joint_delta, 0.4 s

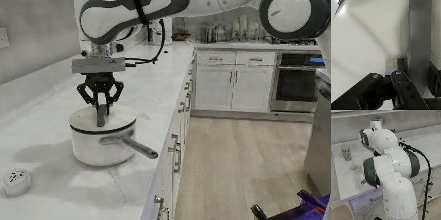R joints 48 27 -7 -80 1 106 57, 512 468 139, 0 -2 -100, 28 96 -1, 22. Camera -272 630 449, 84 -40 -37, -43 -90 0

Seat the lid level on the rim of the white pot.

R503489501481501508504479
